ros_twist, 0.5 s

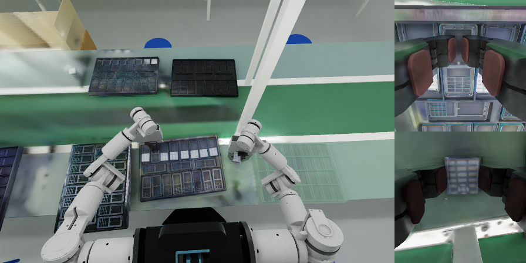R 489 -296 14, 0 0 -100, 22 98 0, 53. L 582 237 8, 1 -1 -100, 5 -100 1, 30. Camera 48 -6 1288, 45 -3 -89, -5 -100 1

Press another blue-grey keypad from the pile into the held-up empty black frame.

right_twist: {linear: {x: -0.003, y: -0.005, z: 0.047}, angular: {x: 0.00, y: 0.00, z: 0.00}}
right_gripper: {position: 0.052}
left_twist: {linear: {x: 0.000, y: -0.001, z: 0.046}, angular: {x: 0.01, y: 0.01, z: 0.00}}
left_gripper: {position: 0.062}
